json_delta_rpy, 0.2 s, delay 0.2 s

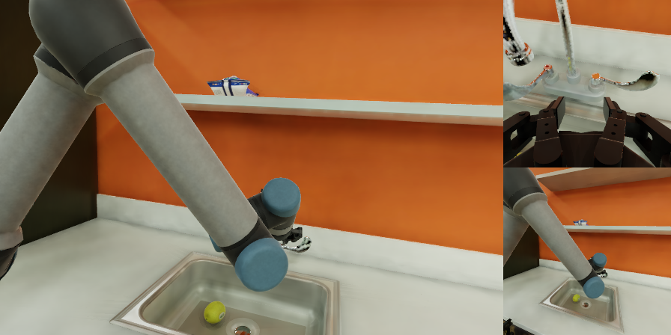R 601 -323 232, 74 19 -64, 24 -97 -1, 46. Camera -137 -476 552, 94 30 -16, 31 -95 6

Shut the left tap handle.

{"arm": {"position": {"x": -11.4, "y": 42.0, "z": -2.1}, "rotation": {"roll": -0.1, "pitch": 0.1, "yaw": -8.9}}}
